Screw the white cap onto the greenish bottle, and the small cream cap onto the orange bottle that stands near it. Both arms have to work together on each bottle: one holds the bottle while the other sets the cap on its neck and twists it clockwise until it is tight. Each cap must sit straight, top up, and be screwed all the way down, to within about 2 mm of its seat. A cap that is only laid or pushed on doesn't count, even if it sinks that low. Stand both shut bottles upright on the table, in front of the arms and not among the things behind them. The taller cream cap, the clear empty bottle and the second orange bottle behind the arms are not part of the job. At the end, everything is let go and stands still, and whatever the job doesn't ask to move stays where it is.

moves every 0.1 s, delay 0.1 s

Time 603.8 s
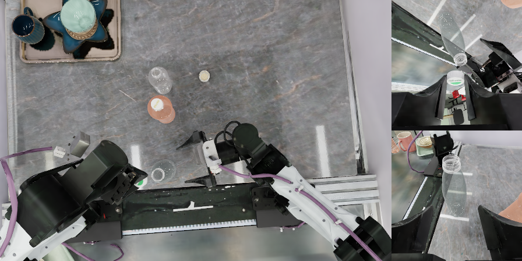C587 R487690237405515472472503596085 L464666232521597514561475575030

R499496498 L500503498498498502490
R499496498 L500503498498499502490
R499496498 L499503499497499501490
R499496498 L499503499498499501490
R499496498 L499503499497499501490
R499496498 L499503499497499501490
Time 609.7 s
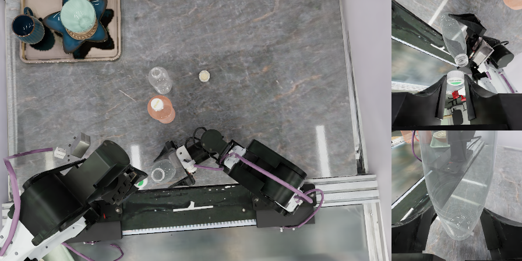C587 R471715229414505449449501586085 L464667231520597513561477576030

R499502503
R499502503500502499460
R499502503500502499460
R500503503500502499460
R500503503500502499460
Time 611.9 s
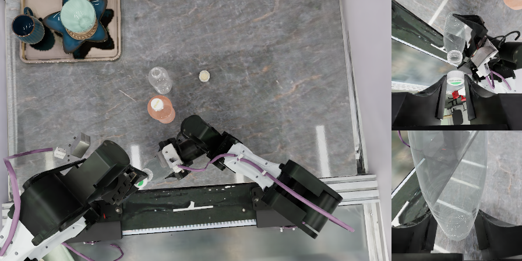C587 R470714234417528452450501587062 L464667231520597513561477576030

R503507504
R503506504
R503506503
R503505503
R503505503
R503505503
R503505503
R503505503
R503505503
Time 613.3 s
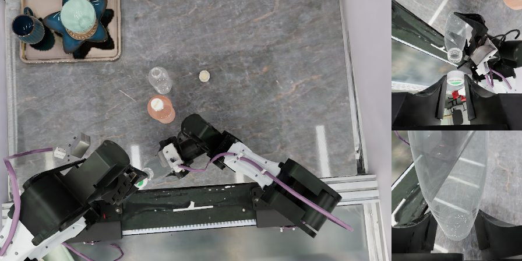C587 R470715235417529453451500587062 L464667231520597513561477576030

R502503499
R502502499
R502502499
R502502499
R502502499
R502502498
R502502498
R502502498
R502501498
R502501499
R502501498
R502501499
hold
R501501499 L500502500
R501501498 L500505501
R501501498 L500506502
L501506503
R501501498 L503505504
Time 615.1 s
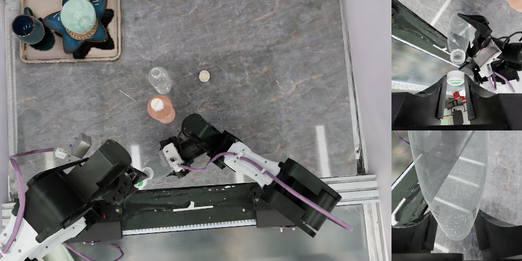C587 R471715235417529453451500587062 L464670231518598511561480577030

L503504505502500497490
L503504506503500496490
L503503507503500496490
L504502506503501496490
L504501506504501496490
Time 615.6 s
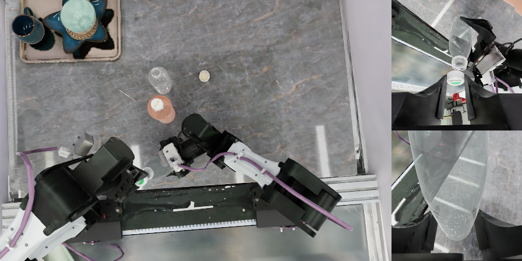C587 R471715235417529453451500587061 L463673232516598510560482578030

L504502505504502495490
L503502505504502496490
L504501505504502496490
L505501505504502496490
L505502505504502496490
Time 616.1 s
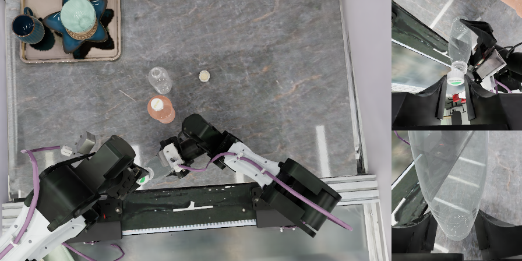C587 R471715235417529453451500587061 L464676232517598510560482578030

L504503505503502496490
L505502505504502496490
L503503504503502497490
L502505502503502498490
L501506501502502499490
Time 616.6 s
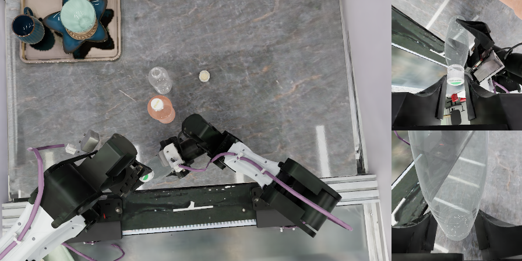C587 R471715235417529453451500587061 L465679234519598510560480578030

L501504501502502498490
L502507501
L503510502
L500500500500500500490
hold
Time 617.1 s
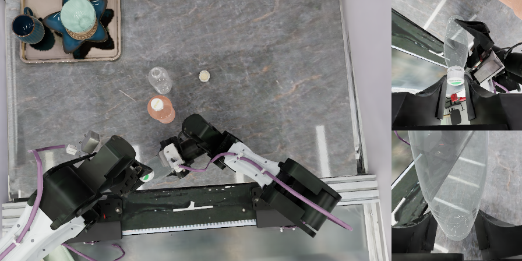C587 R471716235417529453451500587061 L465679233522597513559477577030

hold
hold
L500500500502508502490
L501501501503516503490
L501501501505524503490
L501501502506528504490
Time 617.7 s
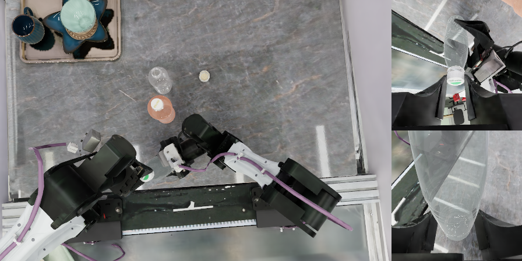C587 R471716235417529453451500587061 L465679234521597512565477572030

L501502502507530504490
L501502501508532504490
L501502502508532504490
L501503502508533504490
L501503501508533505490
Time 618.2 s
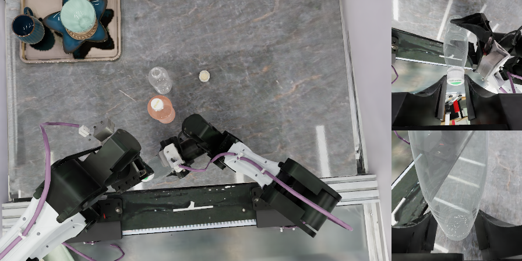C587 R471716235416529453451500587061 L466679234522597511585476547030

L501503501508534505490
L501504501509534505490
L501504500509534505490
L501504500509534505490
L501504501509534506490
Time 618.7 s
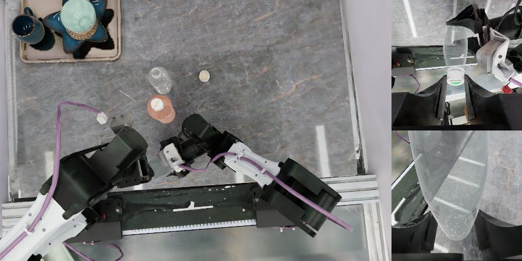C587 R471716235416529453451500587061 L466679234523597512596476513030

L501504501509534506490
L500505501509534506490
L500505501508534506490
L500505501508533506490
L500504500508533507490
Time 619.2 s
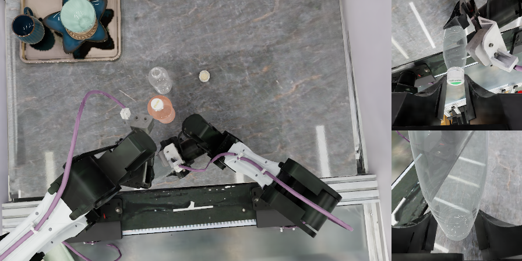C587 R471716235417529453451500587061 L467679234523597512595480476030

L499504500508533507490
L499503499508533506490
L499503499508532506490
L499503499508532506490
L499503500508532506490
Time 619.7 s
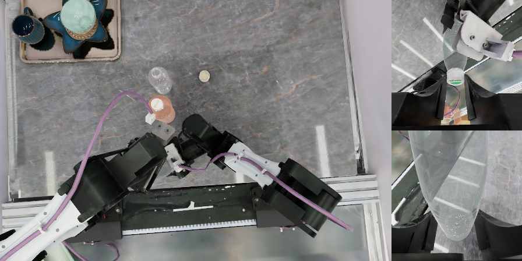C587 R471716235417529453451500587061 L467680234522597512582488444030

L499504500508533506490
L499504500508533506490
L499504500508533506490
L499504500508533506490
L499504500508532507490
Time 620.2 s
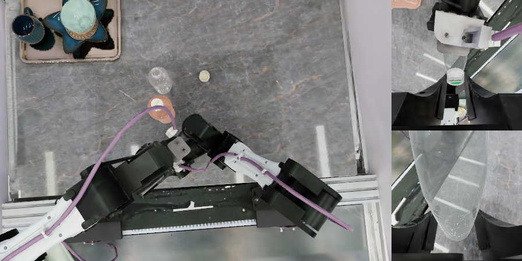C587 R471716235417529453451500587061 L468680233523597512558496418030

L499504500508532507490
L498505500508532506490
L498505500507532506490
L498505500507532506490
L498505500508532506490
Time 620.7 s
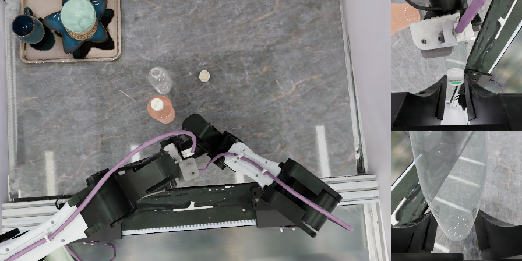C587 R471716235417529453451501587061 L468680233522597511527505404030

L498505500508533506490
L498505500508533505490
L498505500508532505490
L498505500508532505490
L498505500508532505490
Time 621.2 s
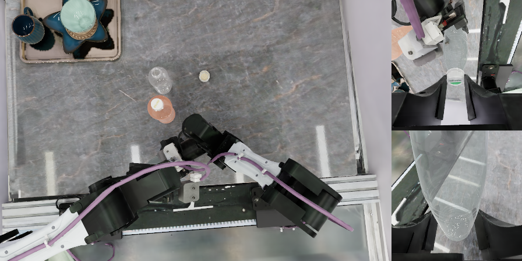C587 R471716235417529453451501587061 L468680233522597511492513401030

L498505500508533506490
L498505500508533506490
L498506500508533506490
L500500500500500500490
L500500500500500500490
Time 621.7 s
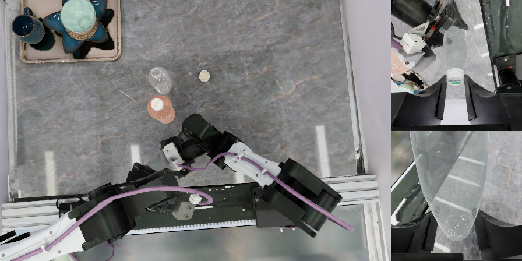C587 R471716235416529454452502588061 L467680232522597512467519408031

L500500500499497500490
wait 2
L500500500502507501490
L499501500503514502490
L499502500505521504490
L498503500507527505490
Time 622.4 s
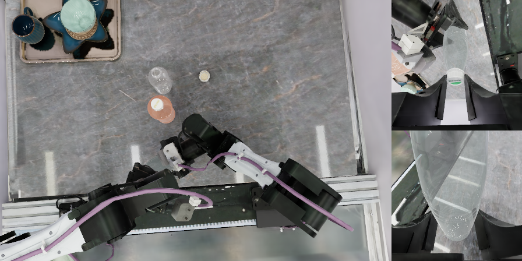C587 R471716235416529453452502588061 L467680233521597512466519408031

L500500500500500500490
L500500500500500500490
hold
hold
hold
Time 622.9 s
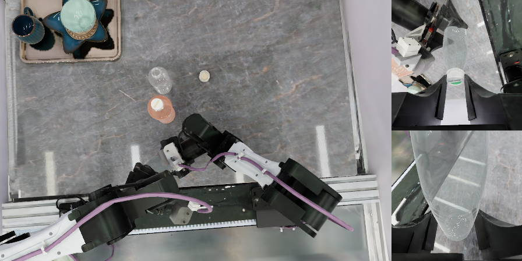C587 R471716235416529453452501587061 L467680233521597512461519410031

L501500500500499500516
L500500500500499500516
L500500500500499500515
L501498501
L502497501
L502496501
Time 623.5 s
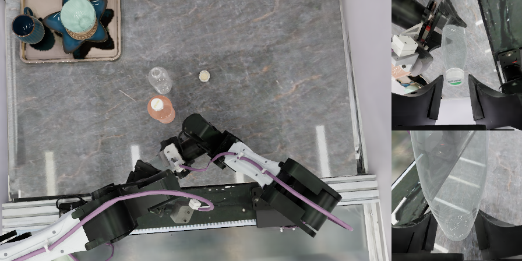C587 R471715235417528452450500587061 L467681232519598511461517409045

L502496501
L502495501
L502494501
L499488501502500497500
L497481500503500496500
L496471499507500490500
L496465499511500484500
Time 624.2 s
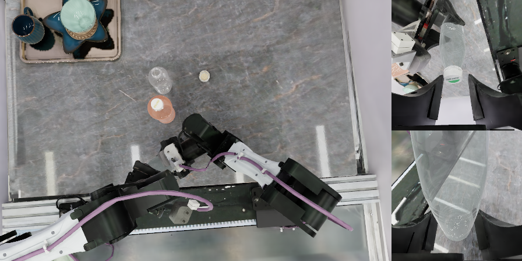C587 R471715235417529452450500587061 L466679232518598511462517409045

L496470499511500484500
R501500502500501501490 L494470497512501482500
R502500502499501503490 L496476497512501482500
R502500502498500504490 L498482498511501483500
R502499502498500504490 L501484499510500485500
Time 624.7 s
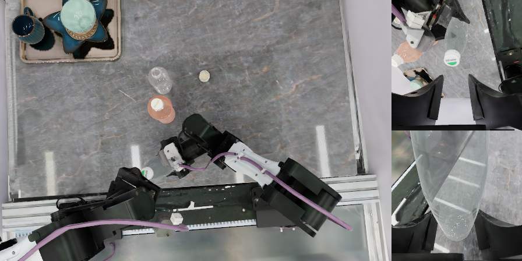C587 R471715235416528453452501588061 L461671229533592520465532412045

R504499502496499507490 L503484501509500486500
R507499503494499510490 L505486502509500487500
R508498503494499511490 L505488502508500488500
R508498503493499512490 L506489503507500489500
R508499502493499512490 L508489504506500490500
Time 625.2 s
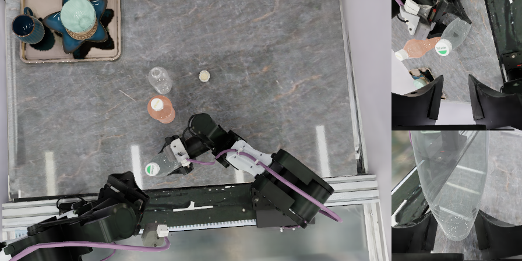C587 R472715236414516452452502588061 L459669228541588525468540414045

R506500502495499510490 L509491504505500492500
R505501500497499507490 L510493504504500493500
R503501500498500503490 L509493504504500493500
R503501500 L509493504504500493500
R503501500 L509493504504500493500
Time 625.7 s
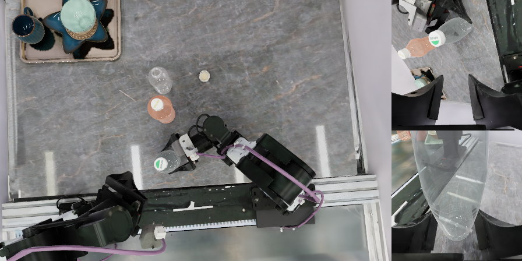C587 R473715237413506451451502587061 L459668228542587526469541414045

R503501500 L509493504504500493500
R503502500 L509493504504500493500
R503502500 L508493503504500493500
R504502500 L507493503504500494500
R504502500 L506493502503501495500
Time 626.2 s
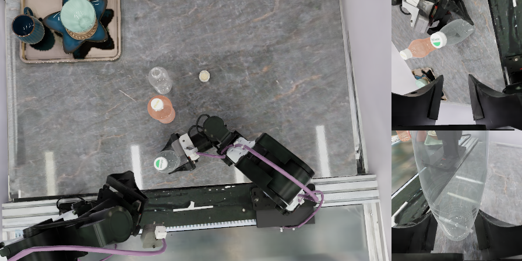C587 R473715237413506451451502587061 L460668229544586528470543415045

R504502500 L505495502502500496500
R503502499 L504496502502500497500
R503502499 L504496502501500497500
R503502499 L503496501
R503502499 L503496501
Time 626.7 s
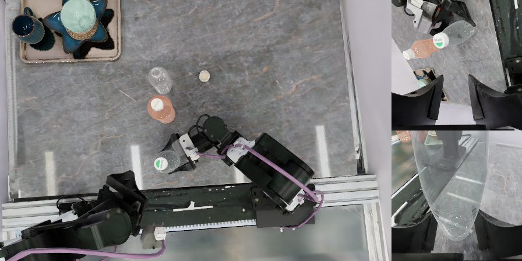C587 R473715237413506451451502587061 L460667229545585528470544415045

R503501500 L503496501
R503502499 L503496501
R503502499 L503496501
R502502499 L503496501
R502502499 L503496501
R503502499 L503497501
R503502500 L502497501
R503502500 L501498501
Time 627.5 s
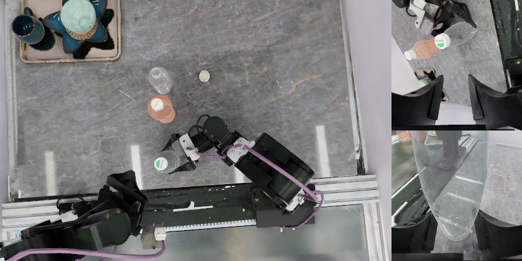C587 R473715237413506451451502587061 L461667229546584529471545415045

R502502500
R502502499
R502502499
R502502499
R503502500
R503502500
R502502499500500500526
R502502499500499500526
R502502499500499500524
